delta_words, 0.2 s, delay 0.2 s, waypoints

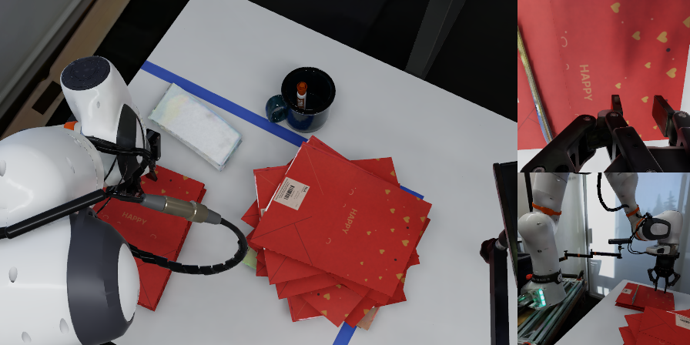R -206 1169 494, 9 99 -7, 47 2 88, 36. Camera 1251, 0 91 40, 100 0 0

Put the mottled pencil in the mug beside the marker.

R left 48 up 6 near 59 tipnear 1 ccw 4 tipright 4 close 1
